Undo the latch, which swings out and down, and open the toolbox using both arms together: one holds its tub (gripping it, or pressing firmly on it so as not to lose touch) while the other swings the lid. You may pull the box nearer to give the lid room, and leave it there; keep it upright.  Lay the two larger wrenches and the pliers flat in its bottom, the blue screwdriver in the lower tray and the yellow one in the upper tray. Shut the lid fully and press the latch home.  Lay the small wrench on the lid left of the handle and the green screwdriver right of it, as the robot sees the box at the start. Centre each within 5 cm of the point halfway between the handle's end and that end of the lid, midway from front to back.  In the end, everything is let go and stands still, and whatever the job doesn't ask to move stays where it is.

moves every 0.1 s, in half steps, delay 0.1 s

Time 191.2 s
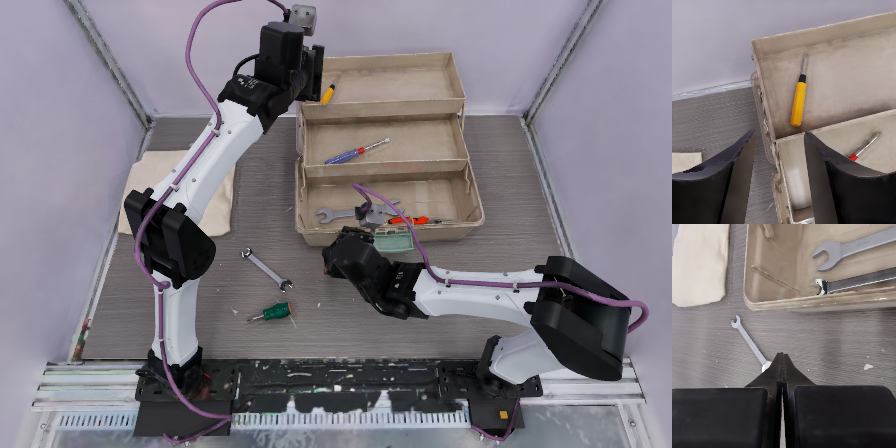C561 R489694342460547579584554510000 L478644420512538592599503486046

R494508541510504510500 L485588575513466490500
R492510537509502507500 L501616564500486497500
R490508535509502507500 L503626555493496502500
R494500528508502506500 L497612546492496504500
R500496520508504503500 L494596541493498502500
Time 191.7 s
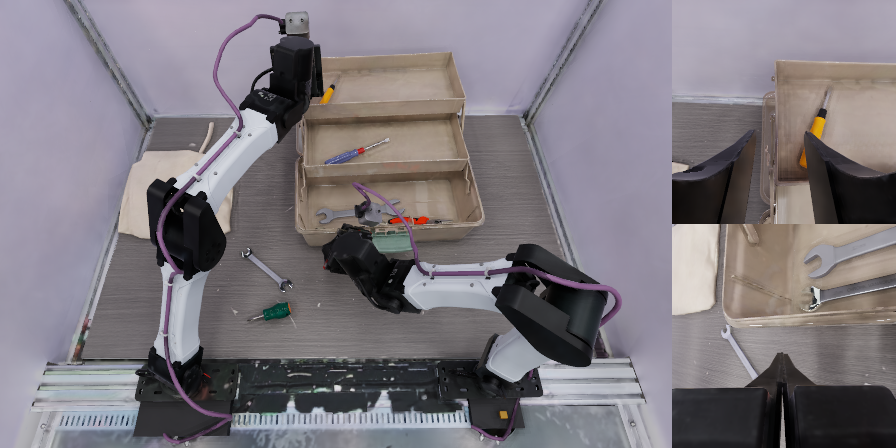C561 R489700348461547579583555508000 L477653431498529596600498502046

R500486513508504503500 L494576528495498504500
R498484509509502505500 L496562518495498504500
R500484510508502503500 L499552512495498504500
R500484510508502503500 L501550508495500504500
R498484509508504503500 L501552508492500504500
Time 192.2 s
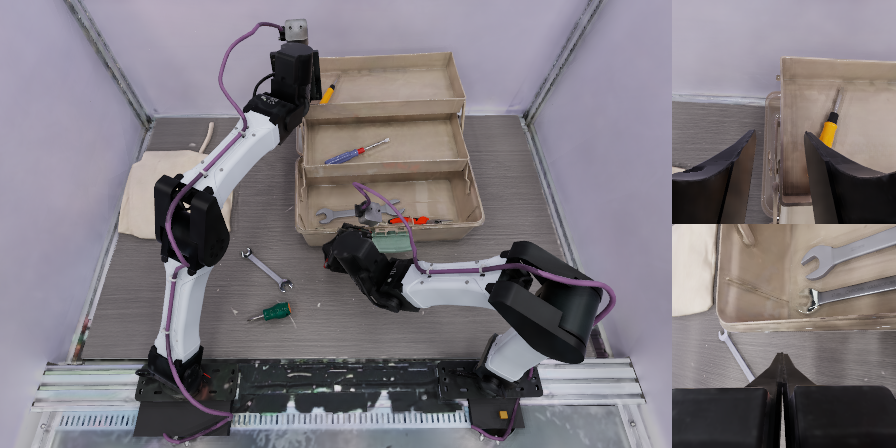C561 R489701348461547579583555508000 L475657434497529596600498504046

R500484510508504503500 L501552508492500504500
R500484510508504503500 L499552507492500504500
R501486508508504503500 L499550507492500504500
R502490507506504502500 L498538503495500504500
R502494504 L498520503
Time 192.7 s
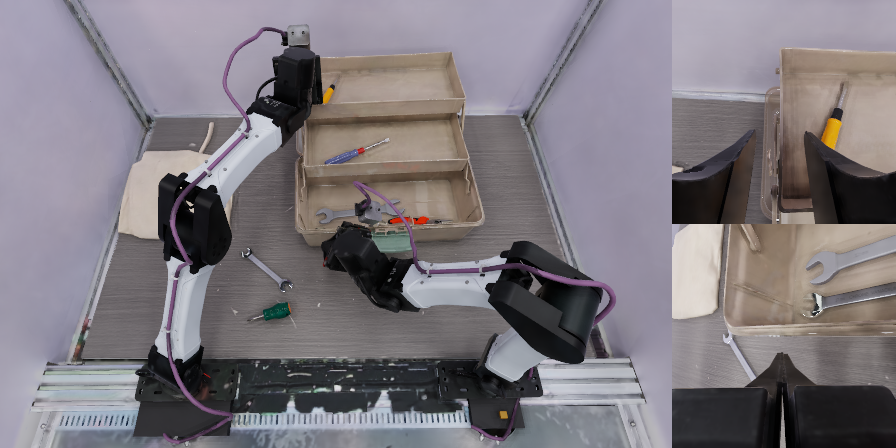C561 R489699349461544581582556509000 L476662435497532595600499504046

R502498501
hold
hold
hold
hold
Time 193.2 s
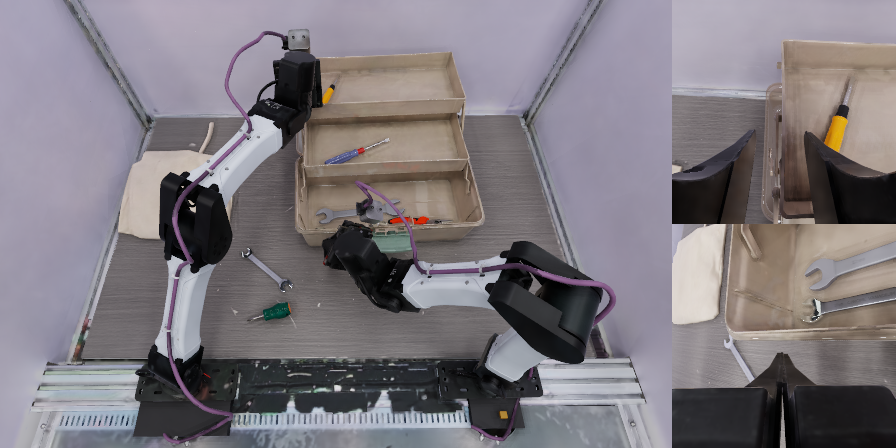C561 R489699350462543582582556509000 L475664435496532595600499504046

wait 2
R498504509 L500498500500500500460
R495504519 L500496500500500500460
R494508528 L501498498500500500466
R491508534
R487498536
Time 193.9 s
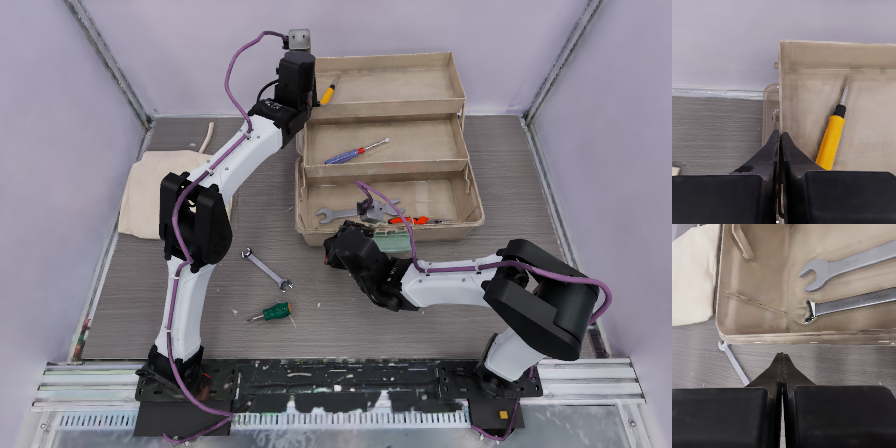C561 R490701352464544582584554507000 L476664435497532595600499503003

R481486534502494504500
R474476533502494507500 L499488482
R470470535504494508500 L500476464
R472472529504496508500 L499468446
R476470527504498508500 L495460428500500503499
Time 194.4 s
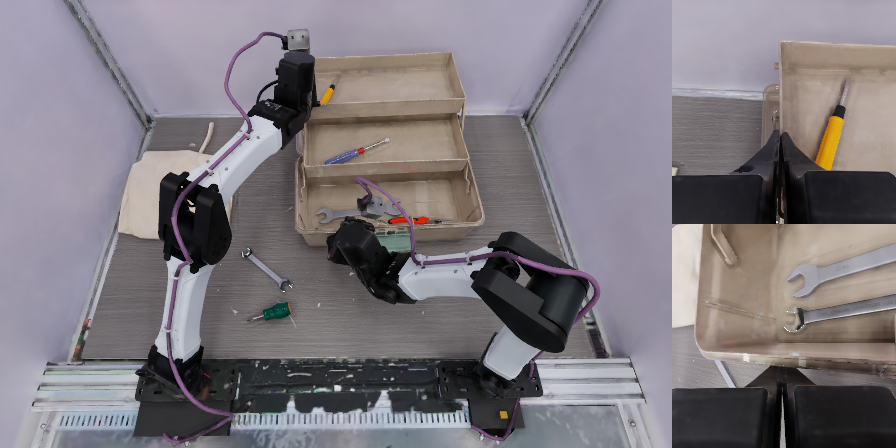C561 R491704355464547581585552507000 L475664435497532595600497504002

R479466530505502509500 L499456413498502506499
R483460532507504511500 L505452402498502506499
R485456539511508511500 L515452395497504508499
R487452543511510511500 L520454389495506506499
R487450546513510513500 L522460388494506508499
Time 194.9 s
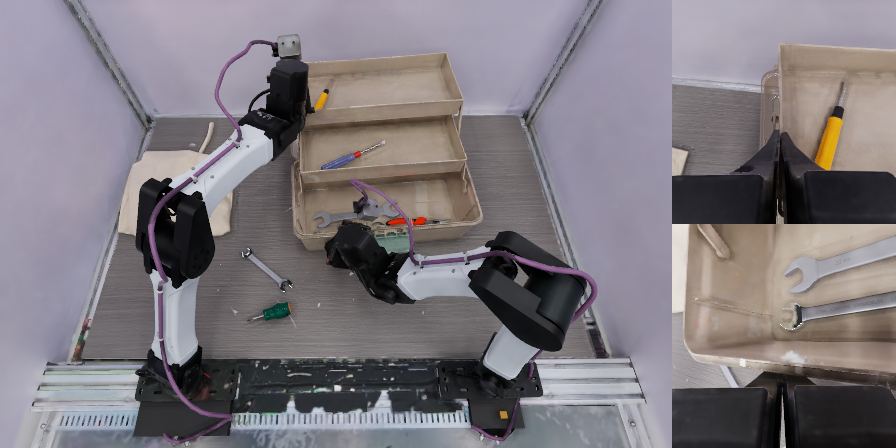C561 R490707352461550577585551510000 L472660425495530595600496507002

R487450546513510513500 L522468388494506508499
R487450546513510513500 L520474389494506508499
R487450546513510513500 L520478386494506508499
R487452546513510513500 L519484388494506508499
R487450546513510513500 L519488388494506508499
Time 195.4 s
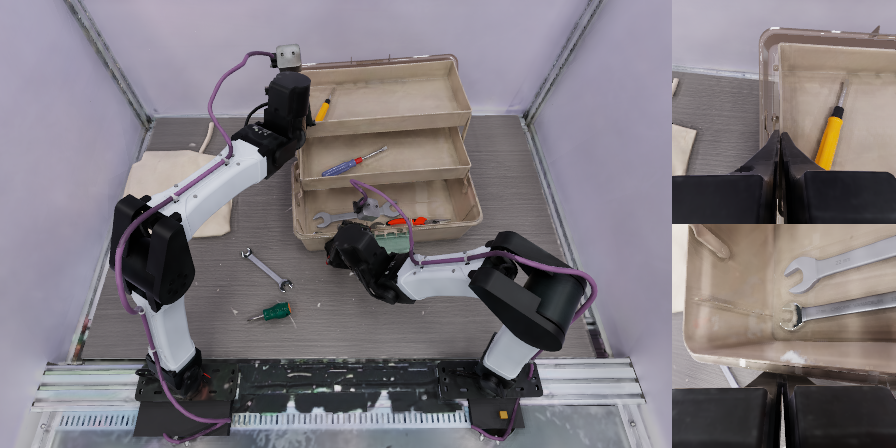C561 R490707352461551577585551510000 L474656412495529595600496507002

R487450546513510513500 L517494387492506507499
R487450546513510513500 L517498387492506507499
R487450546513510513500 L514502387492506507499
R487450546513510513500 L513506389494506505499
R487450546513510513500 L514504410492508507499
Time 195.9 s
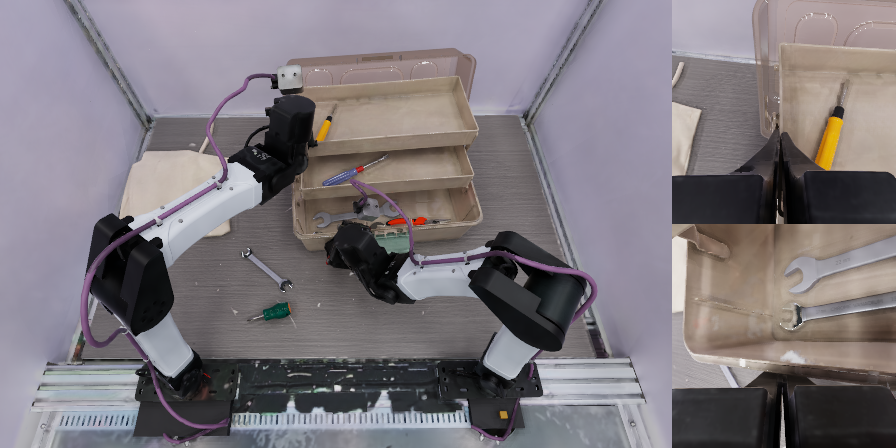C561 R490707352461551577585551510000 L475657398494529595600496508002

R487450546513510513500 L516500431492510507499
R487450546513510513500 L512494451492510507499
R487450546513510513500 L512490459495510506499
R487450546513510513500 L512490459495510506499
R487450546513510513500 L512490459495510506499
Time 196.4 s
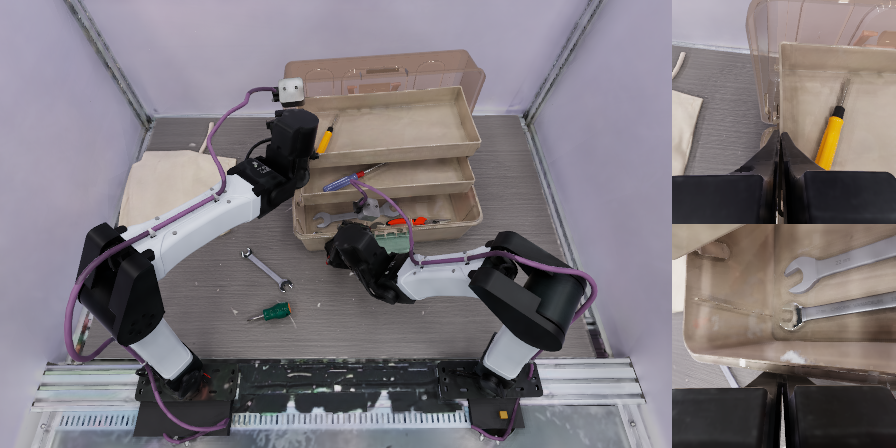C561 R490707352461551577585551510000 L475658393493530595600496508002

R487450546513510513500 L512492459494510508499
R487450546513510513500 L512490459494510508499
R487450546513510513500 L512490459495510506499
R487450546513510513500 L512490459495510506499
R487450546513510513500 L512490459495510506499
R487450546513510513500 L512490459495510506499
R486452545513510513500 L511494476495514506499
R484452543512508514500 L509496495496516505499
R491454521513512515500 L505498494495514506529
R500458497515516517500 L499500492494510508529
R503464470513514515540 L503498490495508506525
R511472447512514514540 L499496489
R517458432516504489540 L496486489495504504500
R530444435520500465518 L493474487492504507500
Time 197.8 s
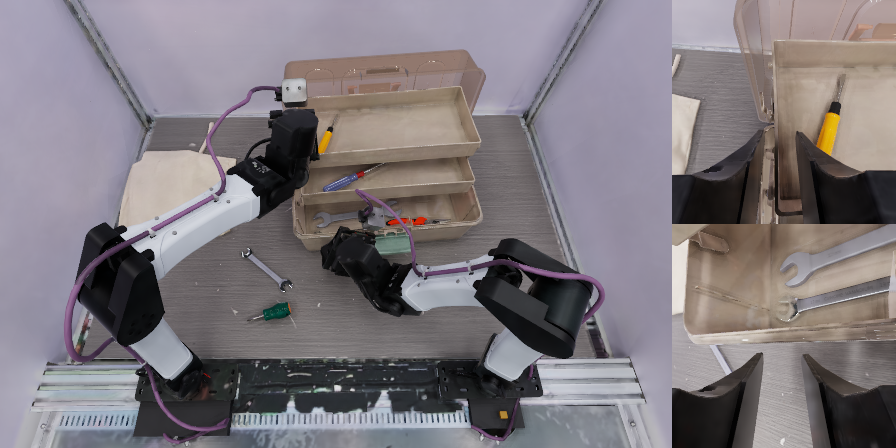C561 R492706347464547581585552509039 L476659393497531595600498504030

R550406452534496430514 L488458486492504507500
R570384466546490402507 L484444485494502505500
R575360492550482387500 L470442477499502502500
R577344509551474382500 L456448468501502498500
R581346535541464385500 L442454455
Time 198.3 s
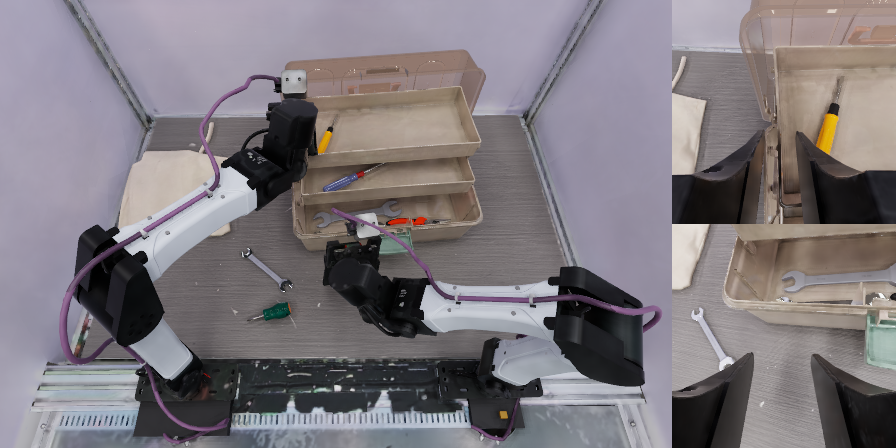C561 R497687338472539588596514525055 L475654392497534594600501503030

R580350550534456387500 L434462448
R578356569529452398500 L436476445
R576358585527450407500 L441488449496504502500
R574366591528450415500 L458498462495504504500
R569366594531450421500 L474500475496502502500
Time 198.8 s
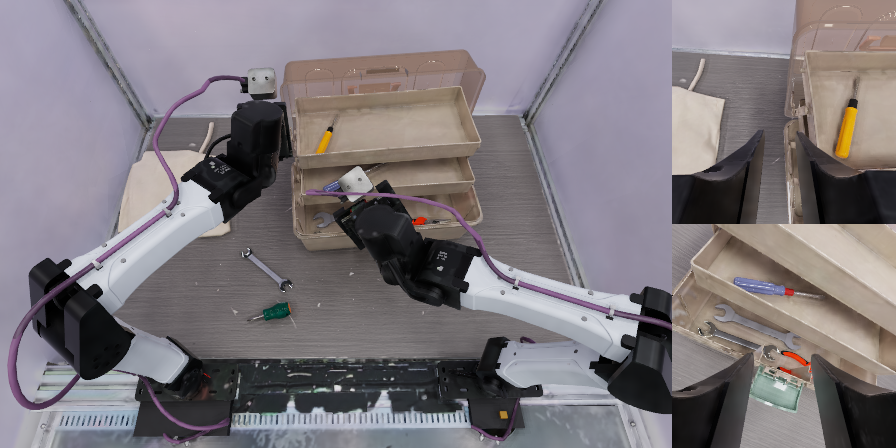C561 R513660351475534591581456539055 L464647385497531595600498504030

R564370600539454421500 L488502483
R562368606546458422500 L494508485
R561376621553472415500 L494506488
R558380637560482413500 L494504488
R548408641555496416500 L494502488
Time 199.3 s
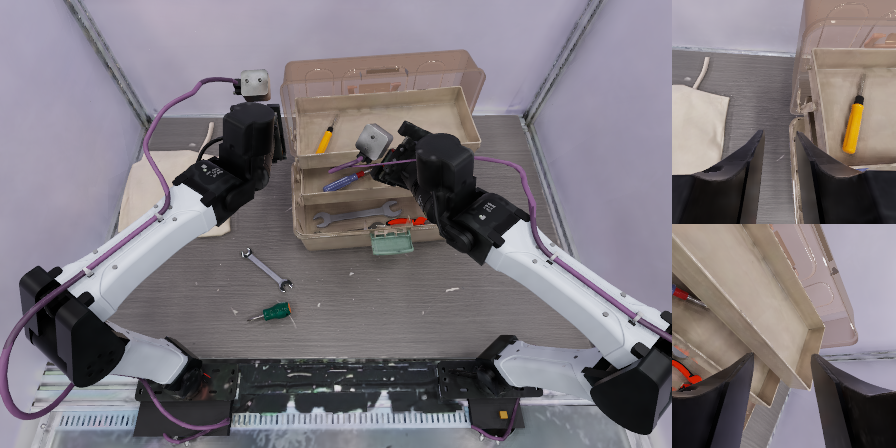C561 R532642373478527594544417535055 L462647384497531595600499504030

R544430638550504422500 L494502488
R529448619541508441500 L495498491
R522456606536508454500 L496496495
R510460589528504474500
R503462578523502487500
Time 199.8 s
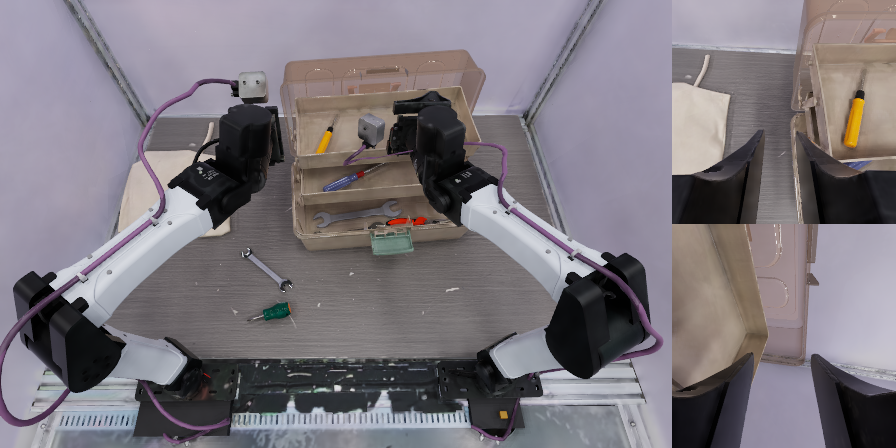C561 R540644396491521597502402521055 L462647383498532595600499503030

R499458553517500498500
R495456532512500504500
R493452515512498507500
R494452511512498507500
R494458508509498507500
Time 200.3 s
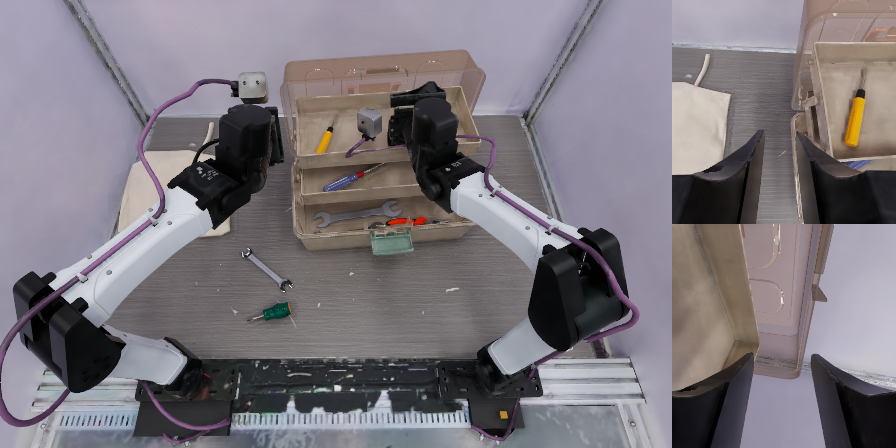C561 R541646403494518598496402518055 L462647383498533594600499503030

R494460508509498507500
R494460508509498507500
R494460508509498507500
R494464508509498507500
R495476506506498505500
R496492505
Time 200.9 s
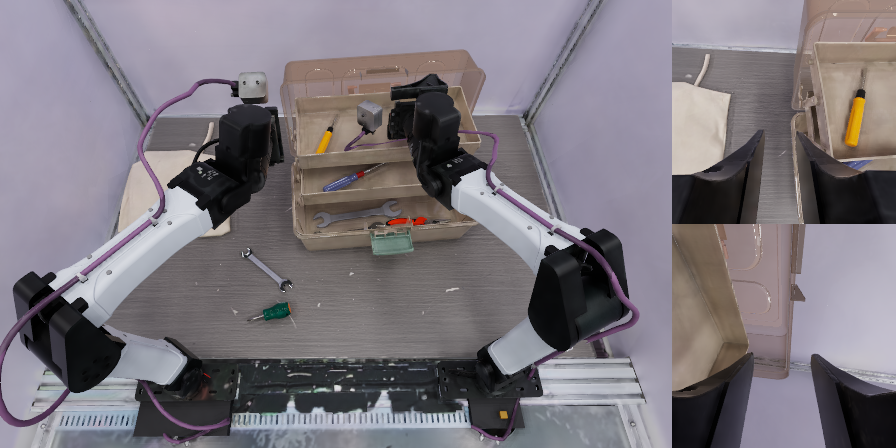C561 R541641404493514599497401514055 L462647383498533594600499503030

R498502503
R499506502
R499504502
hold
hold
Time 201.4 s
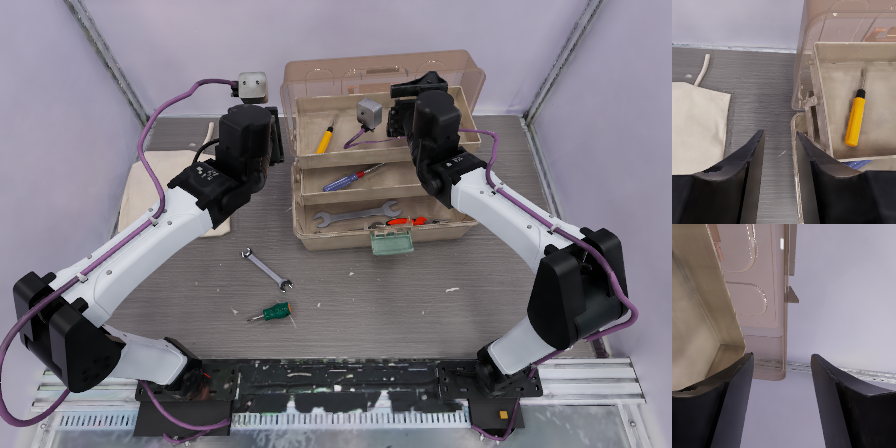C561 R541640405493514599498401514055 L462647383498533594600499503030

R496502518502498501490
R492502537502496501490
R490504548502498501493
R490506548
R493506538
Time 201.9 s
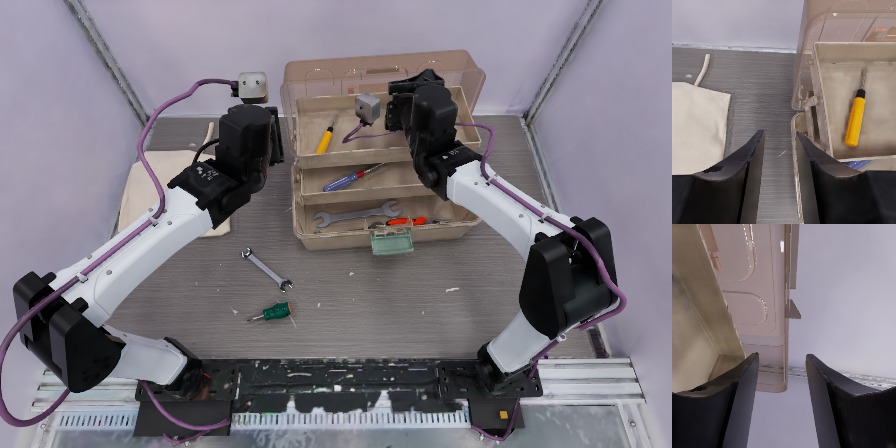C561 R540641410492514599499401514045 L462647383498533594600499503030

R495502532
R497500530
R497500530
R498500522
R500500510
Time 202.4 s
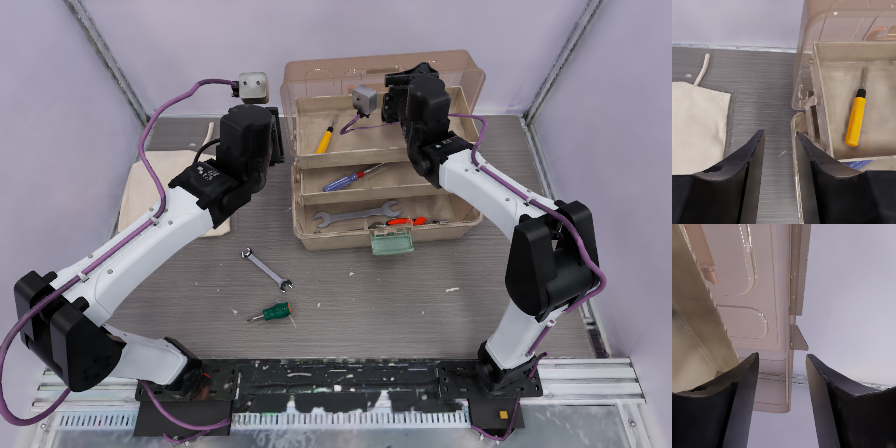C561 R539643417492513599499401513045 L462648383498533594600499503030

hold
R501494498
R501496498
R501496498
R501496498
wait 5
R501498498500500500460
R501498498500500500460
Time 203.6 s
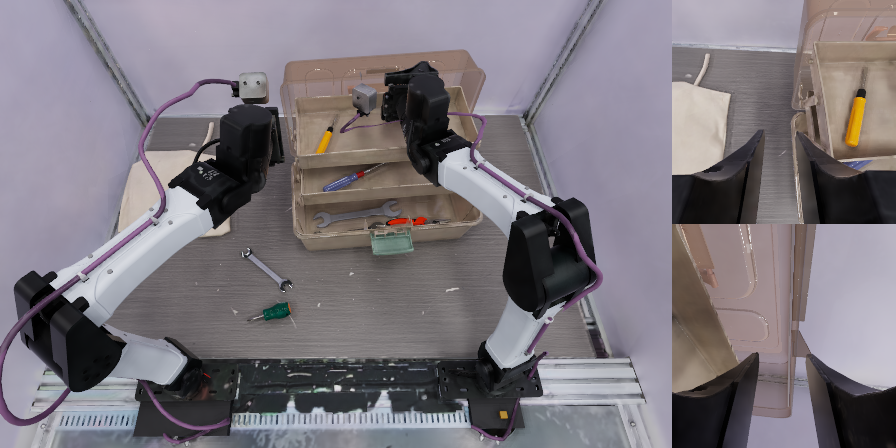C561 R539643418492513599499401513040 L462648383498533594600499503030

R501498498500500500466
R500514497494500498493
R500512497496500499493
R500512497496500499494
R500512497
R500512497
R500512497
R500512497
R500512497
R500512497
R500512497
R500512497
R500512497
R500512497
R500512497
R501512498
R501512498
R501512498
R500510497
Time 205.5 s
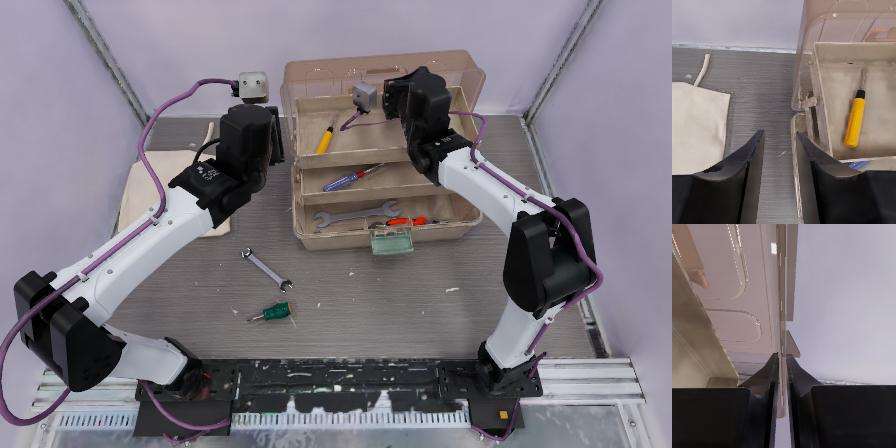C561 R539641418492511599499401511008 L462647383498533594600499503030

R500510500
R500510500
R500510500
R499510502
R499510502
R500510500
R503516477487502497493
R507522452478502496493
R510526432474502498493
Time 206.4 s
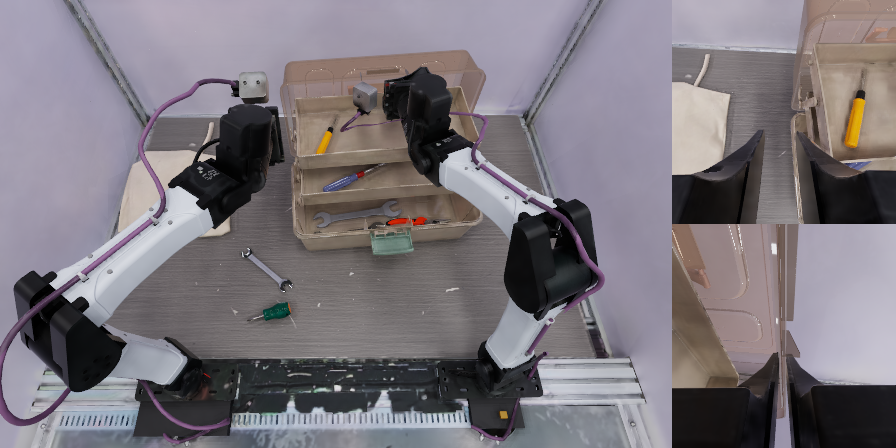C561 R539641417491512599499401512008 L462647383498533594600499503030

R513528421472504496493
R515534423472506496493
R515538425472506496492
R515542425475508496491
R515544423475506496491
